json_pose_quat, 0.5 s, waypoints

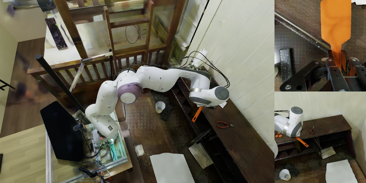R 712 -117 319, 30 19 -94, 52 -85 0, 20. Camera 116 -336 1182, 18 49 -85, 94 -35 0
{"arm": {"position": [0.712, -0.117, 0.319], "rotation": [0.050, -0.947, -0.268, -0.171], "gripper": 0.020}}

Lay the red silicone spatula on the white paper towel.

{"arm": {"position": [0.577, -0.206, 0.318], "rotation": [0.073, -0.903, -0.392, -0.157], "gripper": 0.001}}
